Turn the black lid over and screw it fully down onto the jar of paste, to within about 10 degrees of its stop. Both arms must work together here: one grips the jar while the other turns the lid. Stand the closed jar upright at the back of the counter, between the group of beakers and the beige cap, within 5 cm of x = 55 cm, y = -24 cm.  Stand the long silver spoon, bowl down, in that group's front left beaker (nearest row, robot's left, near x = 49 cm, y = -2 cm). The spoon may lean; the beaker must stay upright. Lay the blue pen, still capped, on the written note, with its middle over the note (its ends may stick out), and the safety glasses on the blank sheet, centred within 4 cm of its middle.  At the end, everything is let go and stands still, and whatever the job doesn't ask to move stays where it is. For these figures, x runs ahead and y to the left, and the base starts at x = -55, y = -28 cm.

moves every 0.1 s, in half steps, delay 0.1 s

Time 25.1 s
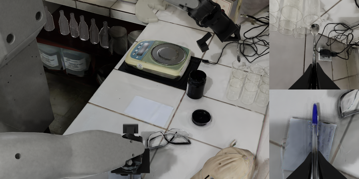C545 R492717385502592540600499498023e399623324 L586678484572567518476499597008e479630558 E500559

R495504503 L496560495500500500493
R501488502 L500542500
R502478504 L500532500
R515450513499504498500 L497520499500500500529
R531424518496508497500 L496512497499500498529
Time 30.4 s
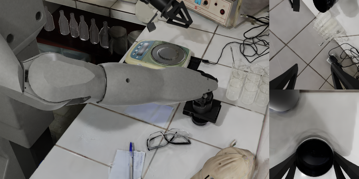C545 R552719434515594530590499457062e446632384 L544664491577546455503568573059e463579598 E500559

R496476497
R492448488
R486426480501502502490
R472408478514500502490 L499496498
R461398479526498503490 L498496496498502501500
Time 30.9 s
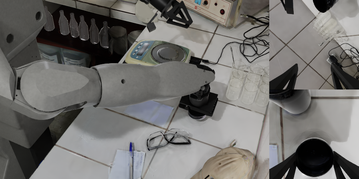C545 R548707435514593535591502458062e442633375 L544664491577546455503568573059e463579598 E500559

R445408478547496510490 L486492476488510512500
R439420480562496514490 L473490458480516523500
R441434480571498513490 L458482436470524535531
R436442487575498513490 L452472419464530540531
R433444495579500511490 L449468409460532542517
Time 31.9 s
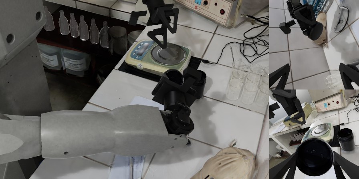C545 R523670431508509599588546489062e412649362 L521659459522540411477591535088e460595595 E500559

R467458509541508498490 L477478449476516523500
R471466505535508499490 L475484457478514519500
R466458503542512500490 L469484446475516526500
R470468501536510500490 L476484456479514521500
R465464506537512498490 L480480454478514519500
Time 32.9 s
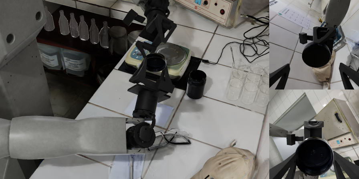C545 R510656433522458588588547500062e391663374 L510654441493513401453587515088e457620584 E500559

R504490498 L501496502
R504490498 L501494502
R502492499 L501496502
R502492499 L503496501
R502494499 L502496499
R502494499 L502496499
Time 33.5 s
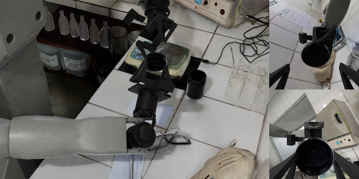C545 R511655432522458588589546500062e391663374 L510653441493513401454587515088e457620584 E500559

R502496499
hold
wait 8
R500496500 L498498492
L499498480
L499500465
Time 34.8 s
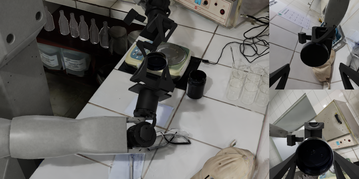C545 R511654432522458588589546500062e392663374 L511653440492514401454587516088e458622583 E500559

L494502452
L494500456
L496498464
L501498479
L501500488
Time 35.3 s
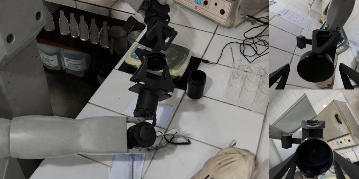C545 R511654432522458588589546500062e392663374 L509654431492512401453587515088e458628578 E500559

L501500497502500499460
L500500500502500499460
L498500501500500500460
L499498498500498500460
L499496498500498500460
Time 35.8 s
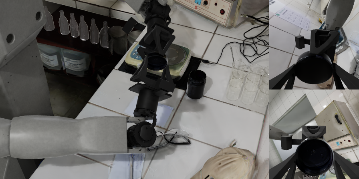C545 R511654432522457588589546500062e392663374 L510655431492514401454587516064e458629577 E500559

L502498499500500500460
R498498501498500501529
R498498501498500501529
R498498501500500500525
R500498500501500502506
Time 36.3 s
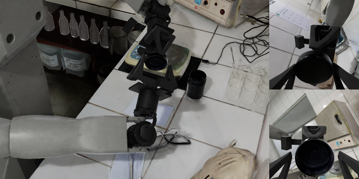C545 R511654432522457588589546500089e392663374 L510655431492514401454587516064e458629577 E500559

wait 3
R498500487
R498502472
R498514450
R499530434496502502500
R514558464480516505500 L505500506506498499490
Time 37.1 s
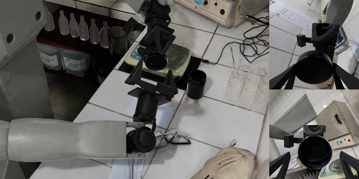C545 R510657425522458588588547500089e390663372 L510655431492514401454587516064e459628577 E500559

R523578502465526506500 L512502510514496497490
R533590544452538506500 L533510526539488497490
R533600577443544506500 L550510538556482497490
R530598590444548498500 L566508550568476498490
R533594591447548492500e466526577 L574506551571474499490
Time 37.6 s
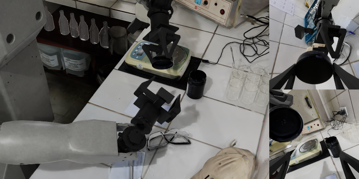C545 R520679431553496585578541453089e386664372 L517661437502546411451578539064e463622579 E500559

R518550560472528493500e480518561 L547494528542484500490
R518546569480526487500 L544494523537482502490
R519532535485520487500 L528506522532484507490
R530552543480532485500 L536502520534482506490
R518534538484522490500 L536498520529482506490
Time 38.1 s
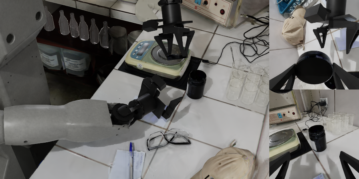C545 R529696443579511560559512420089e382668387 L529664449512581443438551560064e472618576 E500559

R523544558488518490500 L549500523533474508490
R517522545494508492500 L539500521529478508490
R536540542491518491500 L546502522531476509490
R529516528493512490500 L539498521527478509490
R531516527498506496500 L556502528532464516490
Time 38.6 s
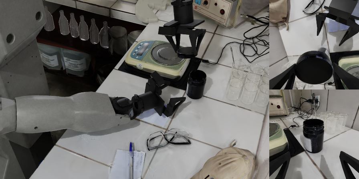C545 R535707453588511547547501412089e386669398 L538668457513595472422527557064e481619566 E500559

R534504533500502496500 L568512545541450525490
R528504513 L567524537535452523490
R513490509 L561528524527460518490e544494443
R504488503 L534528506511480508490
R502496499 L513526498502494504490
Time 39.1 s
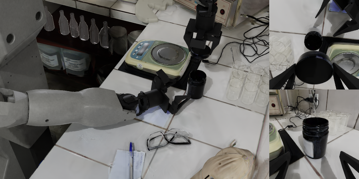C545 R538708458588509546547500411089e391668404 L551675465501600501405501532064e489620555 E500559

L496516497
L498508501
R500494500
R500496500
hold
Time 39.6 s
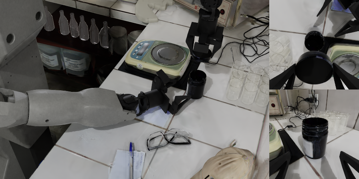C545 R538708458588509546547500412089e392668405 L551677465500600501405500531064e490621554 E500559

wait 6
R512500506 L499500498499498498490
R522504509500504500500 L499504498500496500490
R541510520500508500500 L497520495500488500490
R555506536502510499500 L499532489500482500490
R555500536502508499500 L497548490501482502490e497514484
R546496531 L496556491501484502490e494518483
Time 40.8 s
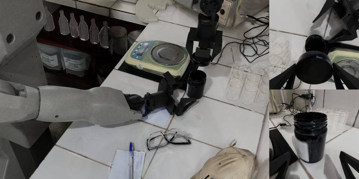C545 R547712461591510541541500409089e400666409 L551683463501600499402501521064e489624552 E500559

R532498520e545480505 L496546497501492502490
R523502511e535484494 L496534497
R513500498 L498518501
R509496491 L501506502
R501498497500502500460
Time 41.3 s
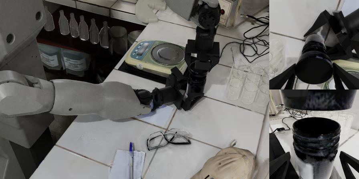C545 R552712464591508542542499409089e408663412 L550691463500600500402500518064e487627550 E500559

R500500500500502500460
R498500501500500500460
R498500501501500502460
R500500500501500502460
R500498500500500500460
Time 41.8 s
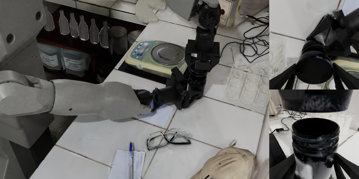C545 R552712464591508541541499409063e408663412 L550691463500600500402500517064e487627550 E500559

hold
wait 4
L500498500500500500506
L499500498
L499508498
L499518498
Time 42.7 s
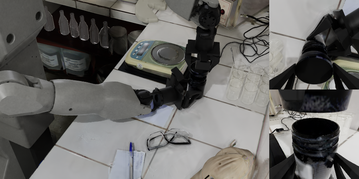C545 R552712464591508541541499409063e408663412 L551692463500600500402500517064e487627550 E500559

L497528499
L495532498
L495528498
L496522497
L498512501
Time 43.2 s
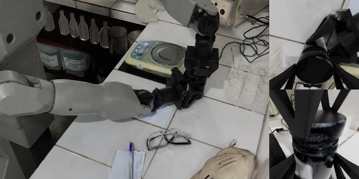C545 R552712464591508541541499409063e408663412 L551698462500600500402500517064e486630548 E500559

L498506501e490512494
Le491510495
hold
hold
hold
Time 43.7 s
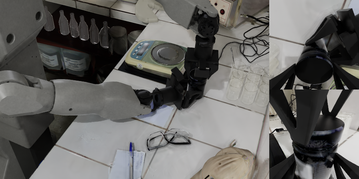C545 R552712464591508541541499409063e408663412 L551699462500600499401500517064e485632547 E500559

hold
L498498501502500499507
L498500501
L499500498500506500500
L497502499500510500500
L498502501500534500500
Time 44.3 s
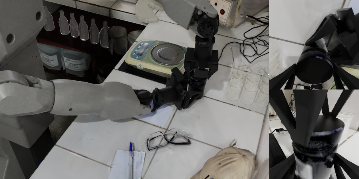C545 R552712464591508541541499409063e408663412 L551699462500600500402500521064e485631548 E500559

L498500501500556500500
L499498503500580500500
L501494502500596500500
L502494504502606499500
L502496504502612499500
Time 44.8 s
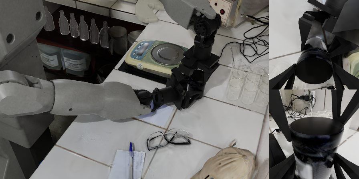C545 R552712464591508541541499409063e408663412 L550700463500600500436500577064e488627549 E500559

L504494503499612498500
L504494503499582498500
L506494504499580498500
L506494504500552500500
L507494501500556500500
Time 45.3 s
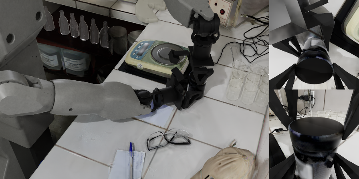C545 R552712464591508541541499409063e408663412 L550700463499600500501500600064e491622551 E500559

L507496501499578498500e508482503
L505498502499566498500
R499496503 L506494504501542497500
R499496503 L504494503502520499500
R499496503 L504496503500508500500e516470501
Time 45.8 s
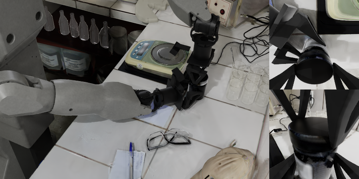C545 R553712463591508540540500408063e408663412 L550700463500600500546500589064e493618551 E500559

R500496504 L504494503
R499496503 L504494503
R499498503 L504496503
R497498504 L501496502
R497498504 L501496502
hold
R499498503
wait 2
L500498500500500500517
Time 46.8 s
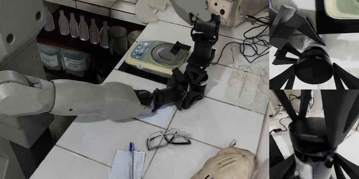C545 R553712463591508540540500408062e408663412 L551700463500600500547500588064e495615551 E500559

L500498500500500500517
R502496495 L499498498500498500510
R505496491
R504498494
R502498495
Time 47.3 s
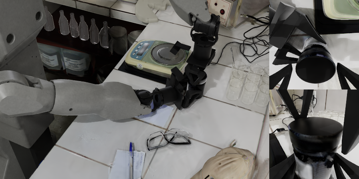C545 R552712464590508542542499409062e408663412 L550700463500600501548499588079e495615551 E500559

R502496495 L502496499500484500500
L502496499500468500500
L501496497498440501500
L503494496500418500500e499500498
L501496497500410500500e495508498
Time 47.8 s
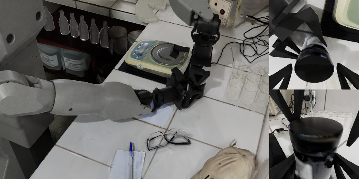C545 R552712464591508541542499409062e408663412 L551700464500600500508500600079e494616551 E500559

L503496496500444500500
L498500496498444501500
L497500499500454500500
L497500499500444500500
L499498498500456500500
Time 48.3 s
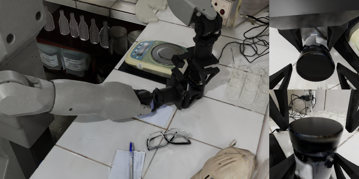C545 R552712464591508541542499409062e408663412 L552700464501600501455500589079e493618551 E500559

L497498495498446501500
L496498497498454501500
L495500498498444501500
L497500499501456502500
L496500497501446502500
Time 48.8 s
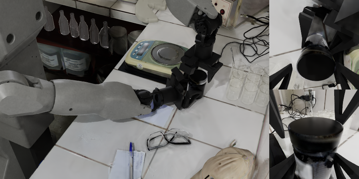C545 R552712464591508541542499409062e408663412 L552700464501600501421500561079e491622551 E500559

L496498495498456501500
L496500497498458501500e484522494
L497502499500452500500e481526494
L495504498500468500500
L491504495499490503500
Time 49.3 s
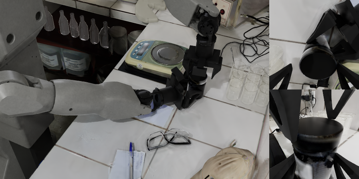C545 R552712464591508541541499409062e408663412 L552699463501600500403501525079e489625550 E500559

L497500499499498503495
L499496498500498500495
L502496499499498498495
L501496497499500498495
L502496499500500500495
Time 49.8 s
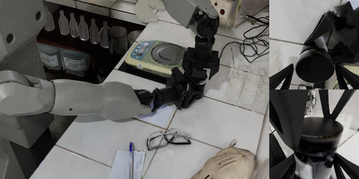C545 R552712464591508541541499409062e408663412 L551700463500600500403500524072e488626549 E500559

L502496499500500500495
L501496497500500500495
L500498500500500500495
L500496500500500500495
L500496500500500500495
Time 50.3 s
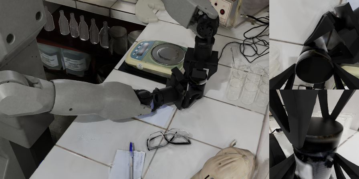C545 R552712464591508541541499409062e408663412 L551700463500600500403500524064e488626549 E500559

L501496502500500500495
L501498502500500500495
L500498500500500500495
L500498500500514500508
L500498500500530500500
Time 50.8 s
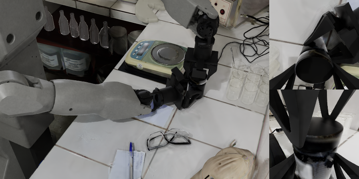C545 R552712464591508540540499409062e408663412 L551700463500600500404500526063e489626549 E500559

R499498503 L500498500500564500500
R500496504 L500500500500586500500
R500496504 L501500502502590499508
R501496502 L504498503501562497500
R499496503 L507498505501562497500
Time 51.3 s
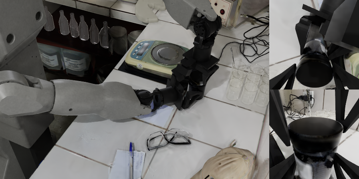C545 R553712463591508540540500409062e408663412 L549700461498600500437499578064e491623549 E500559

R499496503 L512496506500546496500
R501496502 L512494506500556496500e502492504
R501496502 L513496505500546496500e501496502
L512496503500558496500
R497498504 L513496505500546496500
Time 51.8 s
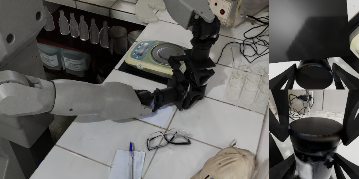C545 R553712462591508539540499408062e408663412 L548701462498600500482499598064e492621550 E500559

R496498506 L512492503498562496500
R496498506 L512494501499586498500
R496498506 L515490499498584496500
R496500506 L512490501499568498500
R497500504 L507490501501534497500
